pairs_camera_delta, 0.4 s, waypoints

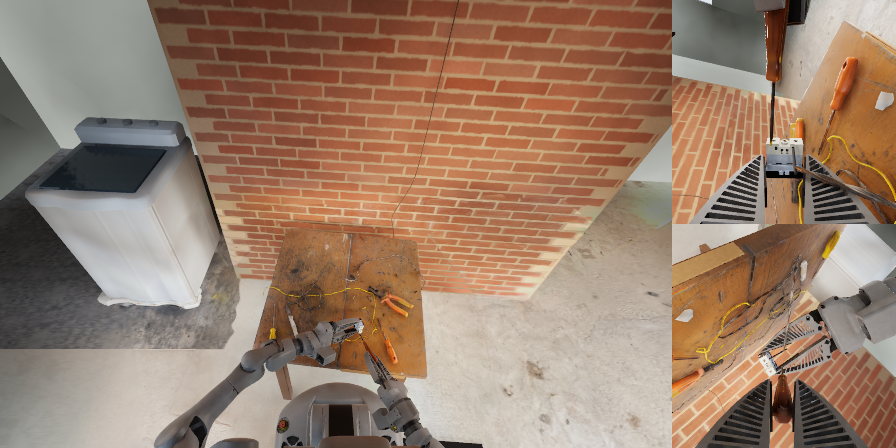R 119 456 1132, -40 -54 74, -69 -36 -63, 23. L 73 386 1251, 83 -12 55, -17 87 45, 39. Camera 1293, 2 -70 -71

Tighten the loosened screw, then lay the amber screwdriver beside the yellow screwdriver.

R: position x=+4 y=+8 z=+8 rotation rx=+6.9 ry=+12.1 rz=-16.8 grip=-10 | L: position x=+0 y=+0 z=+0 grip=-11
